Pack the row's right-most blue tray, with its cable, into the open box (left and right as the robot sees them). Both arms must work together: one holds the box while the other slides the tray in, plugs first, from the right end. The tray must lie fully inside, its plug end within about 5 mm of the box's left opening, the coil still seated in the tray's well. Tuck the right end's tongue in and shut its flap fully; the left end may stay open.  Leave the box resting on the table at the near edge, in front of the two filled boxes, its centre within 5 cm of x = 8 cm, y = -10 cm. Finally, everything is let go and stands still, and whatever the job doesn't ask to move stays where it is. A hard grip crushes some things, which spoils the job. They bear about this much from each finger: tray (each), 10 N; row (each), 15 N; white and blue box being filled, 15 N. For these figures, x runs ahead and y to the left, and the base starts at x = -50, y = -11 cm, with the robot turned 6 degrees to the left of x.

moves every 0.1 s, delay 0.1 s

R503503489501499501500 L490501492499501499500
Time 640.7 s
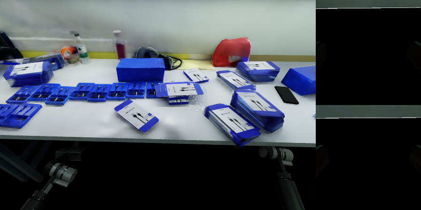C543 R614700394497568573600503501074e621662254 L384708381500565576600502498074e375663239 E500543

R505506478503498501500 L479502485497502497500
R511507461504497502500 L464501475495504496500
R515505449505496504500 L453500467495505495500
R519498441505495505500 L446497461494505495500
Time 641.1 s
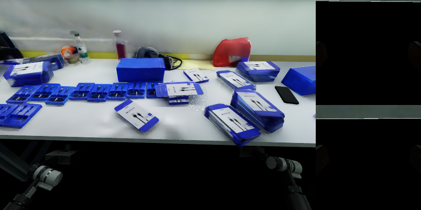C543 R617701382492564576600507505074e628662240 L373708372507568573600496494074e359659234 E500543

R521491436505495506500 L443494458493505496500
R523481438504494506500 L443488457494506497500
R523475440502494506500 L445484457494506497500
R523467445501494507500 L450479460494505497500
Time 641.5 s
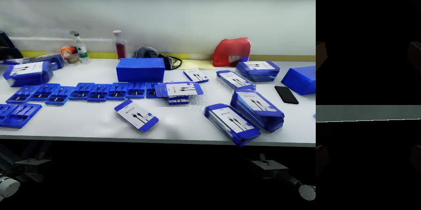C543 R625694356479557580598516514074e648653213 L350704355518573565598488487074e326639223 E500543

R521462448500494507500 L454475463495505498500
R521456452499494507500 L462473467496505498500
R520453454498493507500 L468472470496505499500
R519449459497493507500 L474468472497504499500
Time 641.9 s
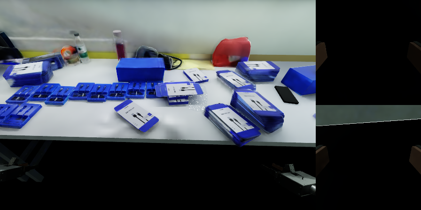C543 R634676335466553578593528522074e670632194 L332692340526576559597482481074e303609216 E500543

R517447462496493507500 L477465474498504498500
R516443466495493505500 L480456475498505498500
R515441470493493505500 L482447477498505498500
R512438476492493504500 L489439481497505498500
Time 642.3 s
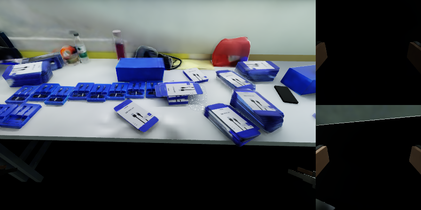C543 R641652320452554569587539530074e683608184 L323675329532578554594479474074e299595208 E500543

R510436480492493503500 L494433483497506497500
R505435488491493501500 L503431488495507498500
R502433495490493499500 L509430493492508499500
R494434506490493496500 L520434500488509501500
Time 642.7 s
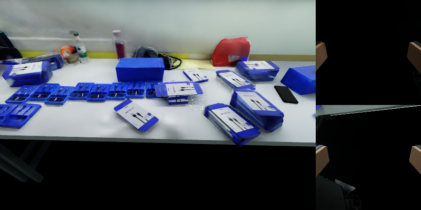C543 R644624312443561556582547533074e693589189 L322647321540581543590473467074e299592207 E500543

R488435515490493494500 L529437505485510503500
R479441523492494492500 L541445512485511506500
R472445531494496491500 L550453519487510508500
R464454536496497490500 L556464522490510508500
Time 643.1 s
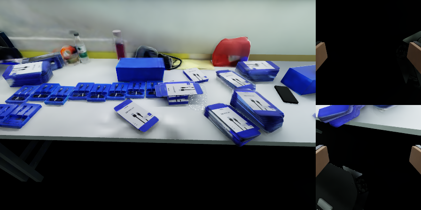C543 R638597319445573542583545533074e706570214 L337622324540590518587470461074e292576231 E500543

R459462540498498490500 L558472525493509507500
R453472541501500490489 L560478526496509504500
R449479541503502490489 L562481527499509502500
R446488539504503491485 L563486528501509498500e521467554
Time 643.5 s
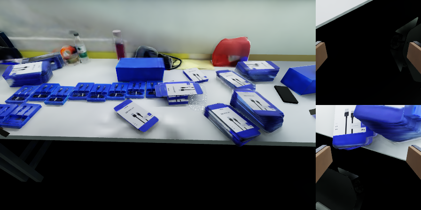C543 R622583334454580540588535532068e708549244 L359611333534594506584472453074e293554257 E500543

R443494538506504492489e467439561 L563489528502510495500e523477550
R441501536506504492485e457439559 L565494525503512493500
R442505534505503492488 L566494525505513491500
R441511533504503493485 L566497524506515489500
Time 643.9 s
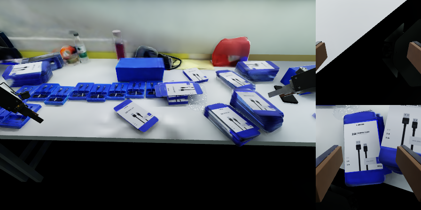C543 R595580353468581550594520527047e691522275 L391606347543590504572468438074e304542281 E500543

R440514532504503494488 L566499523507516488500
R440517531504502494484 L567501522508517487500
R440519530504502494488e425475548 L568502521508518486500
R440521529503502495485e424484543 L568504519509518484500
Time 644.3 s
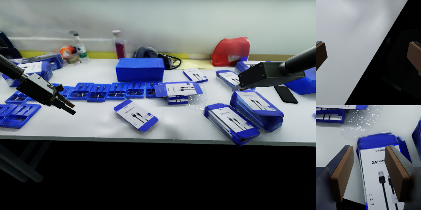C543 R570586368478580556597511523026e664508299 L419605358560580501547465419074e315542298 E500543

R441522529503502496488 L568505519510519483500
R441524528503501497488 L568506518511519483500
R441525528502500497491 L569507518511518482500
R442525527501500497500 L567507516511518481500
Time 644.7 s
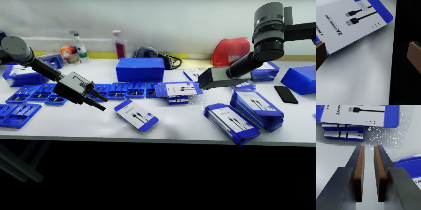C543 R545595381484578561598504520006e633507315 L449606366578562493513473404074e330555314 E500543

R442526526502500498500 L566508515511518481500
R446525524502500498500 L562508513510516482500
R451523522 L559507512509514482500
R463518516 L545505509507510486500
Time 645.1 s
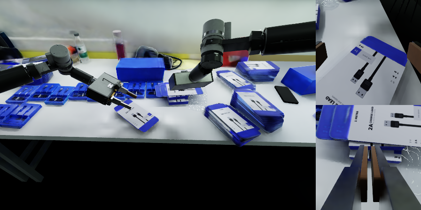C543 R522605392487577563598501520003e609516325 L476608373589541480482491402074e351574327 E500543

R474514510 L532504506505507490500e541532507
R487507505 L516502503502504495500e523521503
R496502501 L506501501
L500500501
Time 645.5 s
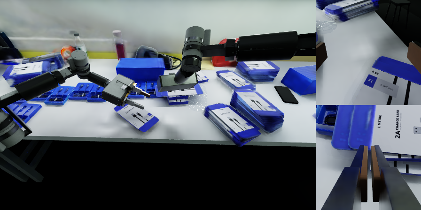C543 R513610396487577563598501520003e598523327 L487610375591531474473500404074e366585330 E500543

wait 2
B501505498
B501510496
B502515494
B502519493
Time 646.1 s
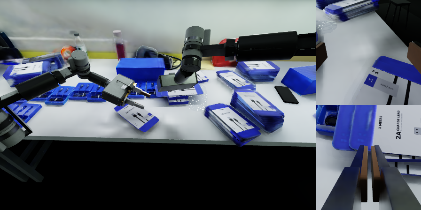C543 R512610396487577563598501520003e598523327 L487610376591531474473500404074e365585330 E500543

B503520492
B503521492
B503521492
B503521492
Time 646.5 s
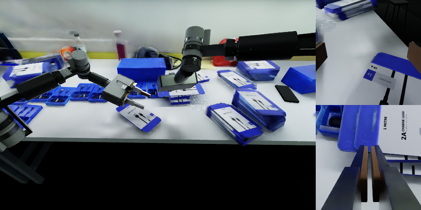C543 R514612395487577563598501520003e600525326 L489613374591531474473500404074e368588328 E500543

B503521492
B504521492
B504521492
B504521492
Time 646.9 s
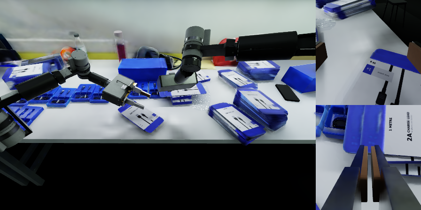C542 R515608395488577563598501518003e600521325 L489609375591531472471500404074e367584332 E500543

B503521492
B503520492
B503520491
B504520491
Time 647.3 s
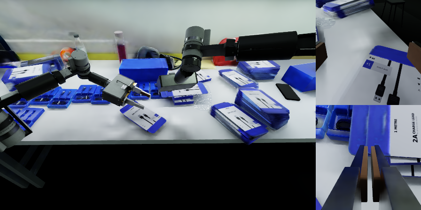C543 R511612395487577563598501519003e596525325 L485612375591531473472500404074e364587331 E500543

B504521492
B504521492
B503521492
B503521492
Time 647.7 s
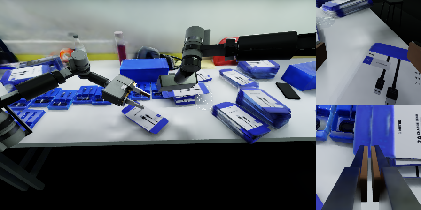C543 R509609395487577563598501520003e595522326 L483609374591531474473500404074e362585329 E500543

B503521492
B503521491
B504521492
B504521492
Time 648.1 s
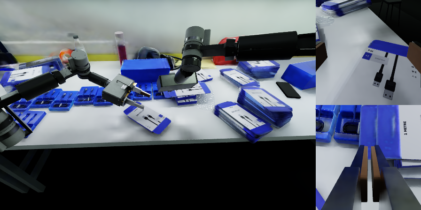C543 R514609392487577563598501519003e599522322 L488609372591531473472500404074e366584328 E500543

B504521491
B503521492
B503521492
B503521491
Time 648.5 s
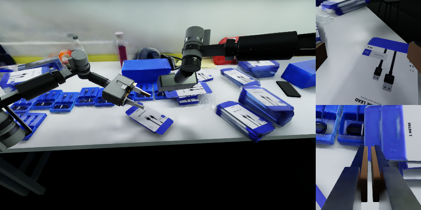C543 R515615394488577563598501518003e600528323 L489615373591531472471500404074e367590330 E500543

B503521491
B503521492
B504521492
B504521492
